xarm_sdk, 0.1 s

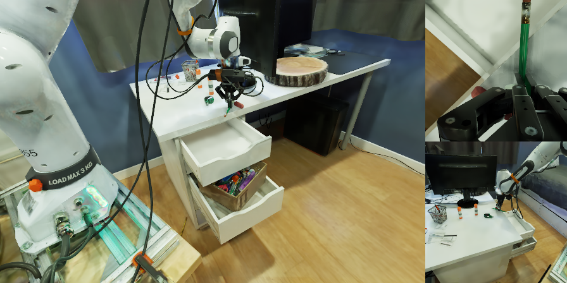R 642 47 22, -1 1 -100, -41 91 1, 7. Camera -26 -501 438, 57 58 -58, 67 -74 -9
arm.set_servo_cartesian([642.2, 46.7, 21.9, 179.2, -0.3, -155.8])
arm.set_gripper_position(71)

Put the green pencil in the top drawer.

arm.set_servo_cartesian([602.6, 19.1, 74.2, 179.7, -0.4, -156.2])
arm.set_gripper_position(0)
